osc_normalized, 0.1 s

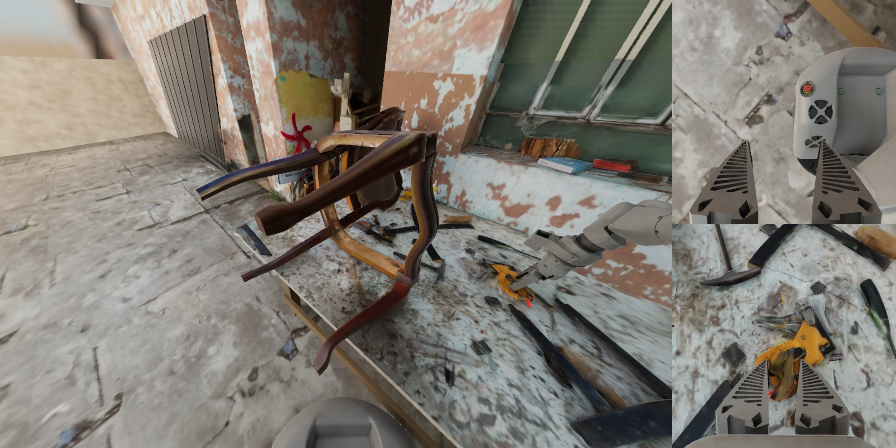R 527 -630 49, 24 12 -96, 61 -79 6, 56. L -2 331 -242, 9 0 -100, 0 -100 0, 119. Base. Camera 53 25 653, 81 0 -58, -1 -100 0

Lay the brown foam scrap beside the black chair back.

[-0.004, 0.001, -0.002, 0.000, 0.000, 0.000, 0.05, 0.000, 0.000, 0.000, 0.000, 0.000, 0.000, -0.98, 0.000, 0.000, 0.000]
